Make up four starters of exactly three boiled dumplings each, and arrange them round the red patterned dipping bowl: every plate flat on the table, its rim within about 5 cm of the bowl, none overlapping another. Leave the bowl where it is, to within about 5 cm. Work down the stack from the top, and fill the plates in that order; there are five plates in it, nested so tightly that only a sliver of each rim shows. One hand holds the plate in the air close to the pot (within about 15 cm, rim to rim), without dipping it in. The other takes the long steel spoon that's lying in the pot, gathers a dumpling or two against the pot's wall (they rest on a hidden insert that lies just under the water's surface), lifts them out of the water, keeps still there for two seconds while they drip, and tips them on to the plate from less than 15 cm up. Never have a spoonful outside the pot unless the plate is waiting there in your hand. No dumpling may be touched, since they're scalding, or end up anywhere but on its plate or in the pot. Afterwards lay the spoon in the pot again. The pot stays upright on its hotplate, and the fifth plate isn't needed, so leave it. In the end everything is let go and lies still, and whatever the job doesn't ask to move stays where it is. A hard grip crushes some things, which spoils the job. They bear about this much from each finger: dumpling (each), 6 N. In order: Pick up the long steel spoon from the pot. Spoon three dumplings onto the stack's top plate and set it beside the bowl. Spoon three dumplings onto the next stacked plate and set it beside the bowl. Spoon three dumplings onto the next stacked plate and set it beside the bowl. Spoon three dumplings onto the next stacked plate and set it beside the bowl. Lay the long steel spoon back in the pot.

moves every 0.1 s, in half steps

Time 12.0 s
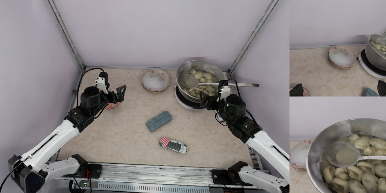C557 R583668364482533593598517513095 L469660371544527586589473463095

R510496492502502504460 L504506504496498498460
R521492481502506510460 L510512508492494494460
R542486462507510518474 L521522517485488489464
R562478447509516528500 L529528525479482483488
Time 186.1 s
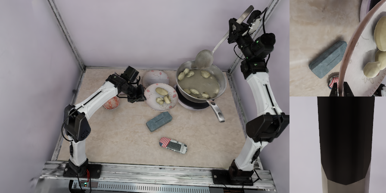C557 R602608423464471588591508540009 L503696372557582507581443513005

R498498496
hold
hold
R498506502
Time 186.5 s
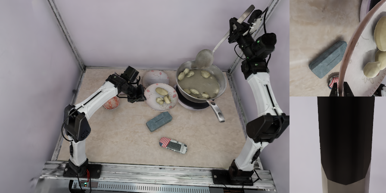C557 R601607422463470588591507540009 L503696372557582507581443513005

R498508504
R500508504
R500508504 L490500502500496500496
R500508504 L480500505500490500496
R498506504 L454502510502478500496
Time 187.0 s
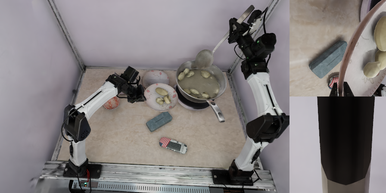C557 R601607422463470588591507541009 L502697372557582507581443514005

R500504502 L431502517502464500496
L409496530504454500496
L402488543508446500496
L428488541510456498496
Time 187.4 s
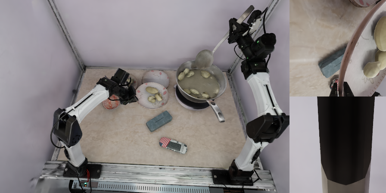C557 R601608422463470588591508541009 L489697373554582516577443530005

L428494541510456500496
L426500539510454500496
L437504533508462502496
L426504535508456502496
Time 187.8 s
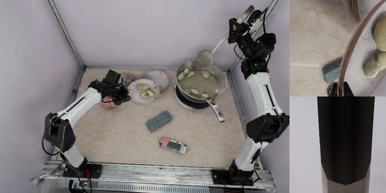C557 R601608422463470588591508541009 L480697376551582526570443543005

L418498544510452502496
L432498539510460502496
L420498540510456504496
L416500544510452504496
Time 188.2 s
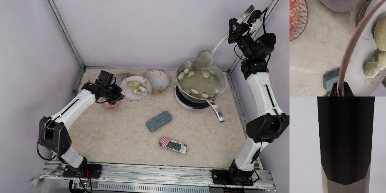C557 R601608422463470588591508541009 L469697379545582535561443555005

L430502537510460504496
L418506540508454504496
L414508542510452504496
L428508537510458504496
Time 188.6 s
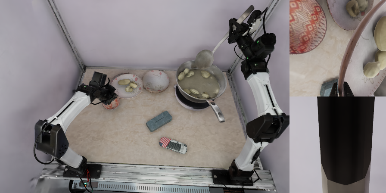C557 R601608422463470588591508541009 L459699381538582542550443565005

L416510540510454506496
L412512542512452505496
L424510540512458505496
L412512542512452505496
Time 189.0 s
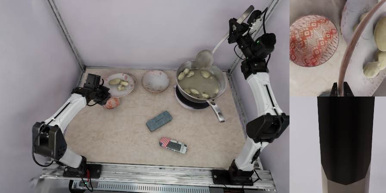C557 R601608422463470588591508541009 L448702384530582548538443573005

L406512544512450507496
L420508542512456507496
L408510540512452507496
L404510542512448507496
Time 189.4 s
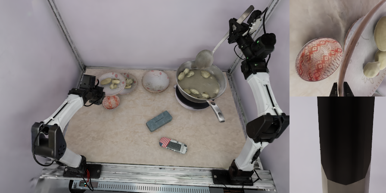C557 R601608422463470588591508541009 L438704387521582553524443579005

L416510538512456507496
L406512538512450509496
L400516541512448509496
L412516538510454510496
